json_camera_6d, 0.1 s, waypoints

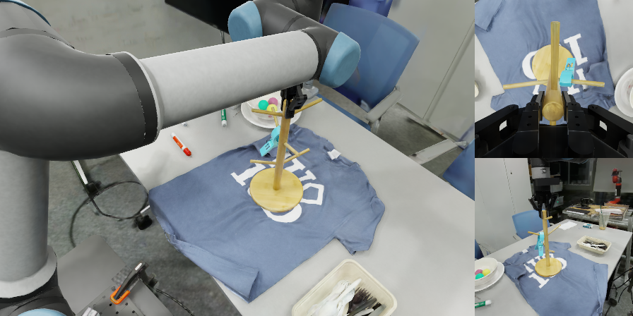R 120 -121 830, 0 67 74, -25 -72 65, 22. Camera 874, 0 -66 -75
{"arm": {"position": [0.120, -0.121, 0.830], "rotation": [-0.969, 0.186, -0.165, -0.249, -0.720, 0.648], "gripper": 0.022}}

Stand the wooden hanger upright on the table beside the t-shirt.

{"arm": {"position": [0.120, -0.126, 0.824], "rotation": [-0.969, 0.186, -0.161, -0.246, -0.721, 0.648], "gripper": 0.000}}
